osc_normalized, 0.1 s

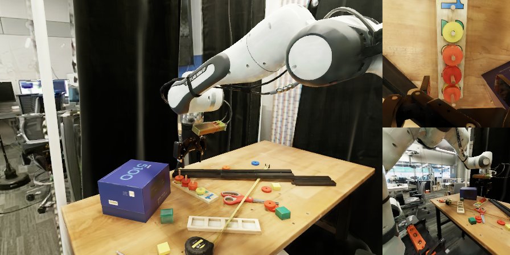R 728 -65 112, 2 3 -100, 2 100 3, 81. Camera 135 492 462, 70 -67 -24, -70 -72 -3

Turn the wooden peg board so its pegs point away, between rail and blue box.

[-0.001, -0.002, 0.000, -0.003, 0.002, 0.000, -1.00]
